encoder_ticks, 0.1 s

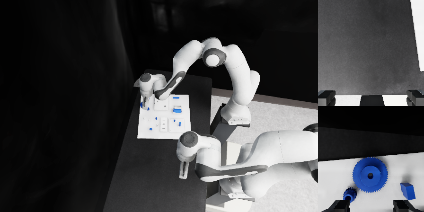R joints -21 40 25 -107 -30 142 64, 634 -210 74, 3 -3 -100, 7 -100 3, 47. L joints 0 -37 1 -159 0 119 46, 324 256 301, -4 0 -100, 0 -100 0, 78. Camera 400 562 1298, 10 -52 -85, -98 -18 0
1815,2508,2334,830,1710,3668,2779,47,2051,1625,2055,241,2053,3404,2567,78

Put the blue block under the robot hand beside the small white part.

1818,2567,2341,914,1730,3627,2752,47,2051,1625,2055,241,2053,3404,2567,78
